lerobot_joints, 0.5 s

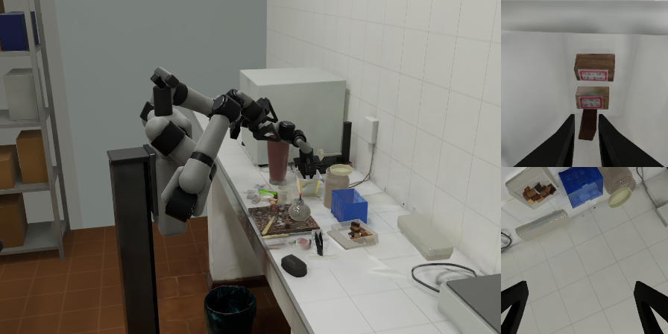R joints 43 74 126 -137 31 -39 -90, 277 -251 383, 78 4 -63, 29 86 41, 89. L joints -61 17 -60 -65 -27 19 -74, 584 88 46, 13 6 -99, -94 33 -10, 20. Camera -368 -1632 814, 35 87 -34, 93 -38 0
{"right_j1.pos": 42.5, "right_j2.pos": 74.0, "right_j3.pos": 125.8, "right_j4.pos": -136.8, "right_j5.pos": 31.5, "right_j6.pos": -38.8, "right_j7.pos": -90.5, "right_grip.pos": 99, "left_j1.pos": -61.0, "left_j2.pos": 17.0, "left_j3.pos": -60.2, "left_j4.pos": -65.3, "left_j5.pos": -26.6, "left_j6.pos": 18.8, "left_j7.pos": -73.5, "left_grip.pos": 22}

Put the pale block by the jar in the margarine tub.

{"right_j1.pos": 42.5, "right_j2.pos": 74.0, "right_j3.pos": 125.8, "right_j4.pos": -136.8, "right_j5.pos": 31.5, "right_j6.pos": -38.8, "right_j7.pos": -90.5, "right_grip.pos": 99, "left_j1.pos": -73.1, "left_j2.pos": 24.6, "left_j3.pos": -72.0, "left_j4.pos": -93.5, "left_j5.pos": -20.0, "left_j6.pos": 44.3, "left_j7.pos": -78.4, "left_grip.pos": 22}
